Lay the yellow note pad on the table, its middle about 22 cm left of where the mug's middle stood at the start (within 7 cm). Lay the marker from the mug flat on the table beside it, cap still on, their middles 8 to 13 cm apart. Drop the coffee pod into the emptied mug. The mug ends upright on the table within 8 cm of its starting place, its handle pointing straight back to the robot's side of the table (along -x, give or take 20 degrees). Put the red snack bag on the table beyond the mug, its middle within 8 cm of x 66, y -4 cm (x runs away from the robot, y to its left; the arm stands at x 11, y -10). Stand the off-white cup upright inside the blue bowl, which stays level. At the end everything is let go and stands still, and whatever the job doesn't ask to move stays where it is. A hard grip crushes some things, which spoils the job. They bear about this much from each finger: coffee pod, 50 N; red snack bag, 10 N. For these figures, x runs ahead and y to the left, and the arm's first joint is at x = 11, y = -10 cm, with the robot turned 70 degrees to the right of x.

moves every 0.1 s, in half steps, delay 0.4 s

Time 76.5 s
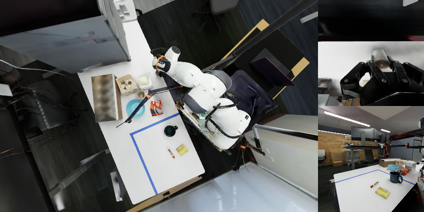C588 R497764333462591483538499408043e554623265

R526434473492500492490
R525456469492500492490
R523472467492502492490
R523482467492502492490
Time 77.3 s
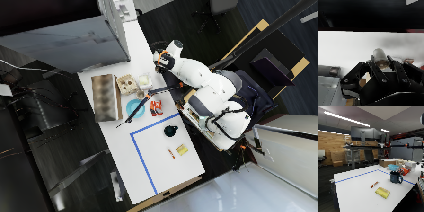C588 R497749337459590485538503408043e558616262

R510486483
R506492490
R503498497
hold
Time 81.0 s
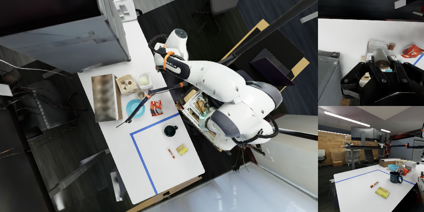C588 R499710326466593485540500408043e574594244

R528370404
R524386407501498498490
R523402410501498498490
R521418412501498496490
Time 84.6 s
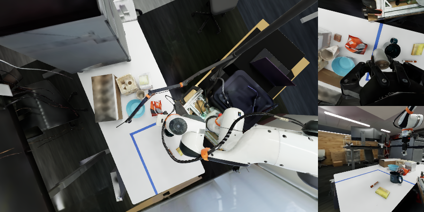C588 R518698229498600500556501417043e628585210

R513586427496500499490
R515586428
R515586428498502499490
R515586428
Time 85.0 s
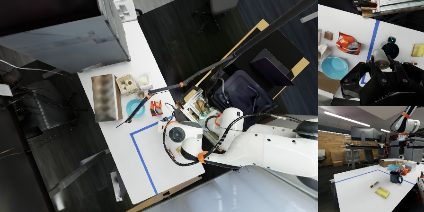C588 R519710219499600501558502418043e622584211

R515586428498502499490
R515586435
R515580443498502499490
R512562458
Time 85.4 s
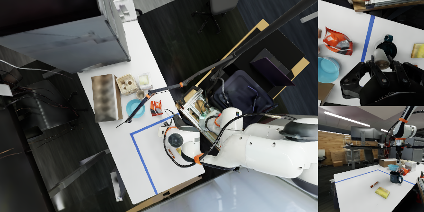C588 R521721210501600502559501419043e613583211

R510556473
R504548484
R502544491
R502532493
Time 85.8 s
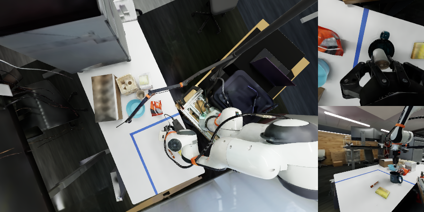C588 R522732202502600502559500419043e601583211

R501528496
R500524498
R498524499
R498524500
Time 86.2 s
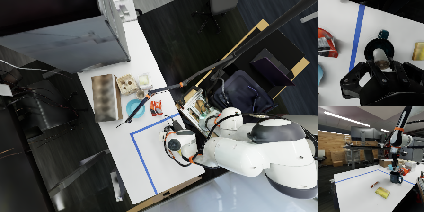C588 R523739199503600501559499419043e592584211

R500518500
R500518500
R498520500
R498516500
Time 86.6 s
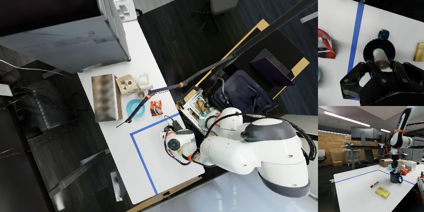C588 R523742199503600501559499419043e588584212

R500512502499500502514
R500508502499500502514
R499504502499500502514
R499502502501500504508
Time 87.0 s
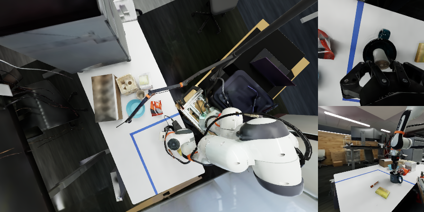C588 R523744199503600501559499419043e584585212

hold
R501502504
R505502503
R507502502
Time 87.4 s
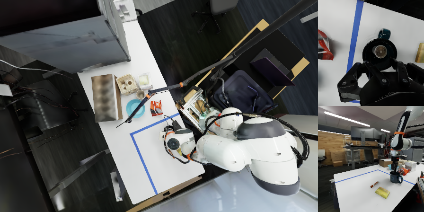C588 R523745198503600501559499419057e583586212

R507502502
R507500502
hold
hold
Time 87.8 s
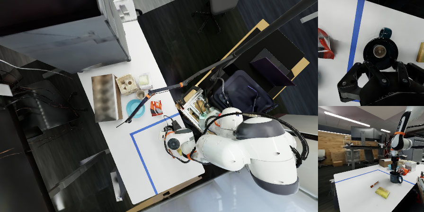C588 R522746199502600501559500419057e582586213

hold
hold
hold
hold
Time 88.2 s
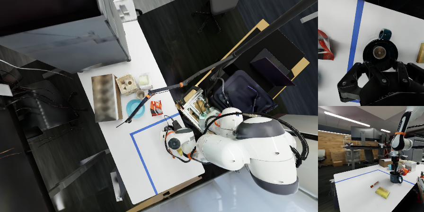C588 R523746199502600501558500419057e582586213

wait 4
R500484500
R500470500
R491464523496494501500
R486460545492486502500
R482468566489480505500
R478476578487476505500
R477484582485474506532
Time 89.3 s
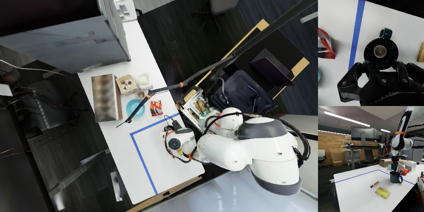C588 R522744199500600501558501419057e584585213

R475488581485472508531
R472490577485472508529
R466492577488472509520
R464494577490472509510
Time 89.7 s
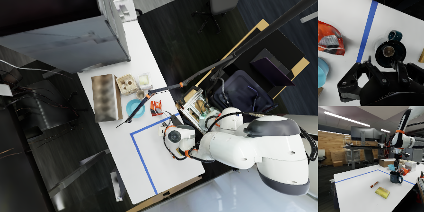C588 R518740209496600497564500423058e589584214

R464498579493472506500
R465506581499474502500
R468512584502474501500
R470520586506474499500
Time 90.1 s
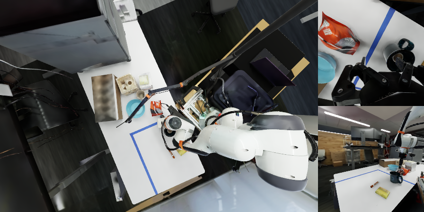C588 R515738223491599492573501432087e589584217

R471524592510474498500
R472526596516474496500
R473528599519476495500
R474532601524476496500
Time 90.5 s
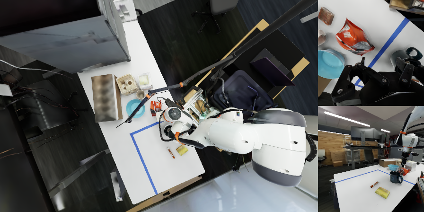C588 R511736235487599492580506440088e588584220

R476534601524480496500
R478536600527482493500
R478538600529484493500
R477538597531484490500
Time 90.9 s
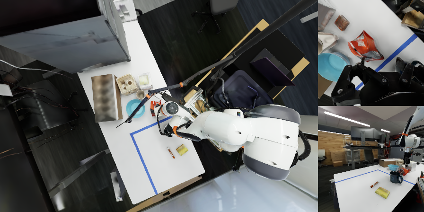C588 R508737248488599499586510451088e584586223

R478536586529486491500
R479534571525490492500
R479532563521492493500
R481528556519492493500
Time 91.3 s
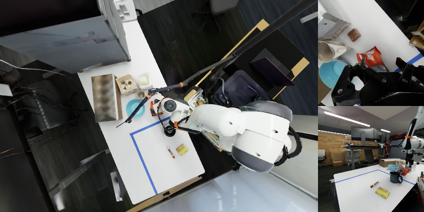C588 R507739263489599512591515462088e578588226

R482526552517494494500
R485522547515494494500
R486520543515496494500
R486518536511496495500
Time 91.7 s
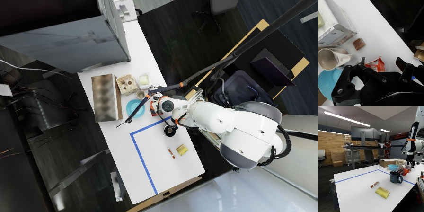C588 R506742271491597522594516469088e572590226

R486518534511496495500
R488516536511496495500
R489516538513496495500
R489514532512498497500
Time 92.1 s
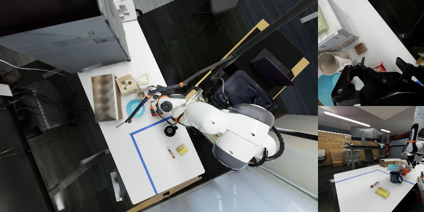C588 R505743276492596528595516472088e568592224

R488514526508498498500
R489514521506500499500
R489512521
R491510521
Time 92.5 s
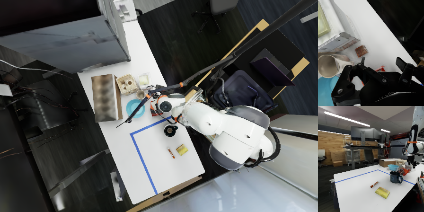C588 R505744278493595531595516474088e565593223

R491510521
R492510516
R495508512
R498506507
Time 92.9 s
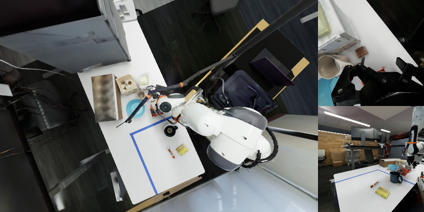C588 R504745279493594532595516474088e564594222

hold
hold
R501496498
R501496498
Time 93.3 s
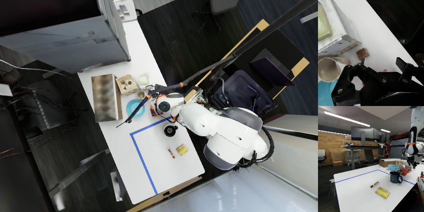C588 R503746281494594534595516475088e561596222

R501496498
R501496498
R501496498
R501496498
R501496498
R501496498
R501496498
R501496498
hold
R504500499
R506502499
R505502497
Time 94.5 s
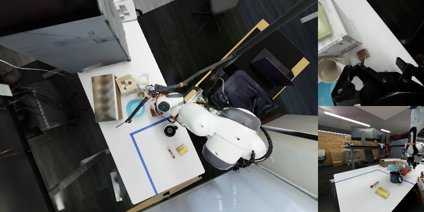C588 R503746282493594534595516475088e561596221

R505502497
R503500497
hold
hold
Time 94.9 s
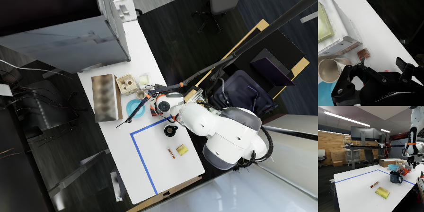C588 R503746282493594534595516474088e561596222

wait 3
R502516500
R504530499
R504554499
R501578504
R497594505
R494606508
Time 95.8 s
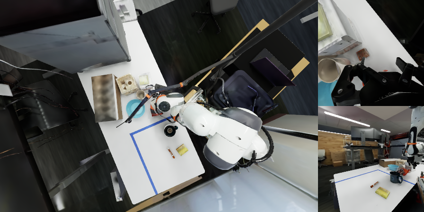C588 R504746281493594534595516474088e561596222

R482588494496502499500
R472568480487500499500
R466542469481502499500
R469522467477502498500
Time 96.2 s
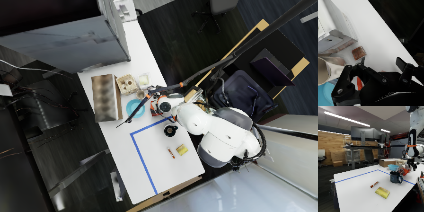C588 R506753279494594532596515475088e556600222

R474510463476500496500
R477502458476500496500
R479500450476498496500
R482502443478498493500
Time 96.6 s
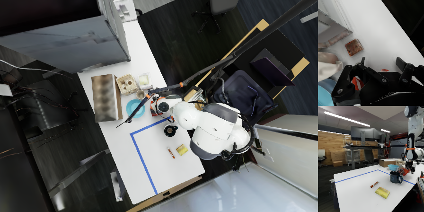C588 R504763274495597525596512474088e551605227

R481506431484494494500
R476508419488492495500
R475510409493492496500
R474512405495492495500
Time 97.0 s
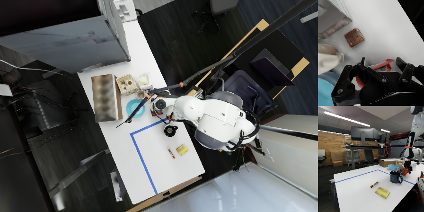C588 R500763267496599513596508472088e555603237

R476512405495492495500
R476512405497494495500
R478510404497496495500
R478510404497498495500
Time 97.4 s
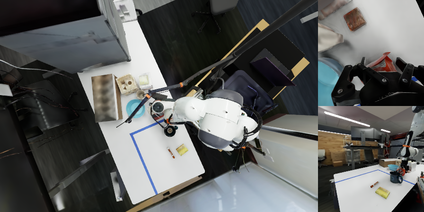C588 R496762256496600507597505476088e557602237

R478512404497498495500
R478512404497498495500
R480512404499498494500
R480514402499496494500
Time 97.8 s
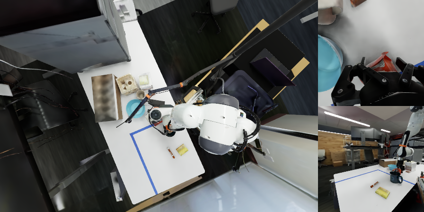C588 R493762242497600505598504482088e555602233

R482516402499496494500
R482516402497496495500
R482518402497498495500
R483522401497498495500
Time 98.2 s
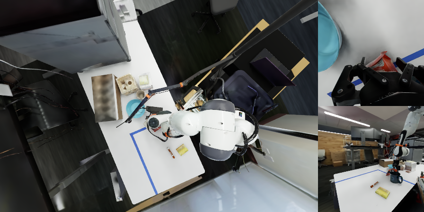C588 R490761228497600504599503486088e554602228

R483524401497498495500
R485526399497496495500
R486528396496496493500
R486530396498496492500
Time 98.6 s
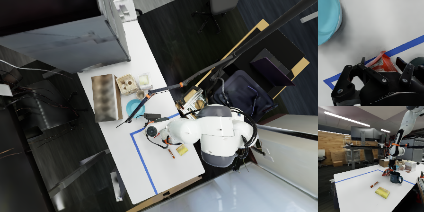C588 R487760214497600502600503491088e553602223

R488530396499496494500
R488530396499498494500
R490532395499498494500
R493532397499496494500
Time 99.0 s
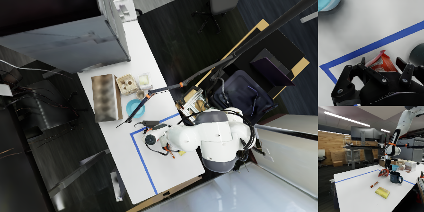C588 R485759200498600501600502497088e552603219

R494532425
R495532431
R497532439501500496500
R498530441
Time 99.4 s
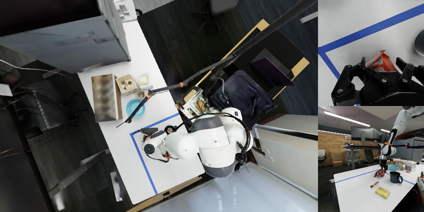C588 R484759186498600501600502501088e550605214

R500530442
R500530449501502496500
R499532455
R500532461501502496500
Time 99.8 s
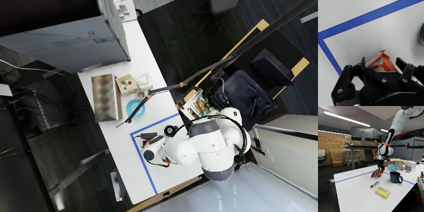C588 R483759177498600500600502505088e549606210

R501532465
R502532467500502494500
R502530468
R502530467
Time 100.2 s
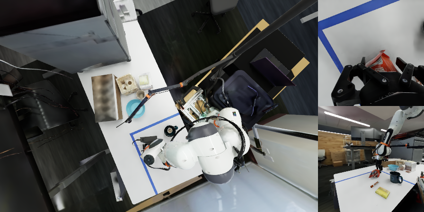C588 R483759171498600500600502506088e549607207

R501530471
R502532477
R503532481
R504532484
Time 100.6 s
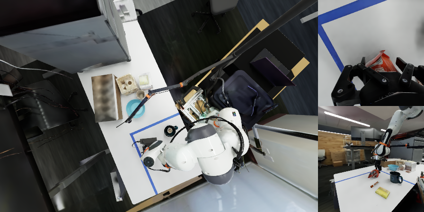C588 R482759168498600500600502507088e548607206

R504532484
R504530484
R503528487
R500520492
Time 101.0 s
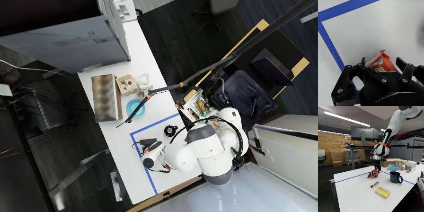C588 R482759166498600500600502508088e548608205

R498512499
R497502503
R497496505
R499494504
